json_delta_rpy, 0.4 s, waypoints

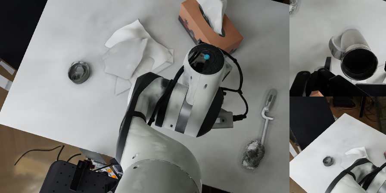R 430 -32 287, 3 -7 -100, -36 93 -7, 85. Camera 155 11 1208, 26 10 -96, 36 -93 0

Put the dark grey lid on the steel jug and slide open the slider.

{"arm": {"position": {"x": 10.6, "y": 144.3, "z": 3.9}, "rotation": {"roll": -2.3, "pitch": -0.7, "yaw": 17.2}}}
